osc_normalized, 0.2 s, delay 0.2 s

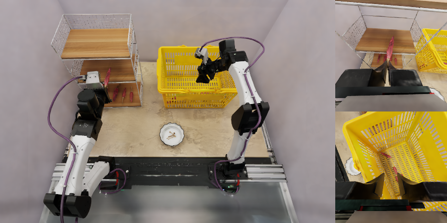R 436 -151 246, 27 72 -64, 93 -36 -1, 44. L 316 302 304, 98 8 -18, 9 -99 5, 5. Camera -162 17 957, 48 -1 -88, 0 -100 1

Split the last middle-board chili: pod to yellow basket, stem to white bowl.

[-0.148, 0.061, 0.082, 0.036, -0.018, 0.028, -0.05, -0.114, -0.101, -0.040, 0.010, -0.007, -0.209, 0.93]
